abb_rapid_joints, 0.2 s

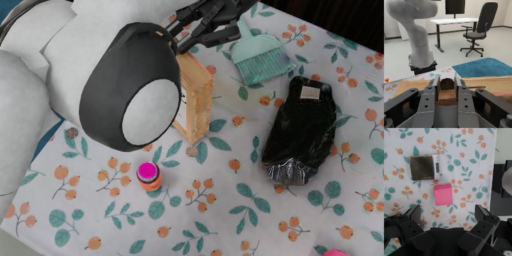R joints -1 -41 -1 -154 1 112 45, 321 -254 299, -2 3 -100, -100 3 3, 85. L joints -4 61 -18 -46 29 33 148, 502 217 237, -87 39 -29, 41 91 -1, 23. Camera 171 -4 779, 35 21 -91, 50 -87 -1
T_ROB_R: MoveAbsJ [-0.6,-41.4,-0.8,-154.4,0.8,111.5,45.2], vmax, fine, tool0;
T_ROB_R: g_MoveTo 85.0;
T_ROB_L: MoveAbsJ [-3.7,61.3,-18.3,-46.2,28.7,33.4,147.9], vmax, fine, tool0;
T_ROB_L: g_MoveTo 22.7;

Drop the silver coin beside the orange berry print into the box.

T_ROB_L: MoveAbsJ [-3.6,61.1,-18.3,-46.6,28.6,33.7,147.9], vmax, fine, tool0;
T_ROB_L: g_MoveTo 36.5;
